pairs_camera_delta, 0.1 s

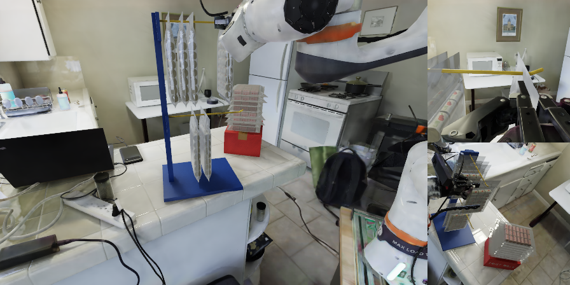R 43 -323 569, -25 -42 87, 97 -11 23, 5. Camera 466, 0 -91 -42

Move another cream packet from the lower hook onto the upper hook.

position x=-32 y=+4 z=-5 rotation rx=-0.2 ry=+0.3 rz=+0.0 grip=-5
